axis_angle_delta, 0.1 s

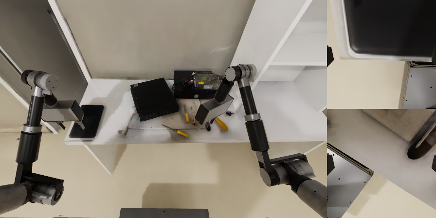R 552 -193 64, -5 11 -99, 55 -82 -12, 82. L 534 426 72, 1 1 -100, 3 -100 -1, 82. Base. Camera 146 -1 684, 63 1 -78, 1 -100 0

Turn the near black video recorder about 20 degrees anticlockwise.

right position: 1.6 8.8 1.3; rotation: -0.08 -0.13 0.99 14.7
left rotation: 0.84 0.53 -0.06 0.1
base: 0.0 0.0 0.0
